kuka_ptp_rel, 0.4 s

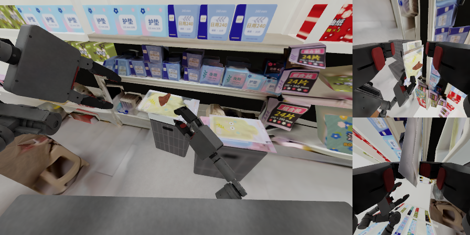R joints 90 -114 71 75 -55 26 -56, 636 15 635, 76 59 28, 22 17 -96, 2. L joints -166 -79 109 -123 -55 135 -131, 616 313 752, 64 -27 -72, 64 -32 70, 106. Torso joints 113. Base. Camera 133 3 1046, 73 2 -68, 2 -100 0

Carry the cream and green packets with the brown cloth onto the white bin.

R: PTP_REL {A1 -1.49, A2 -1.10, A3 -2.55, A4 -1.50, A5 8.95, A6 -1.39, A7 -10.78}
R: GRIP(0.0)
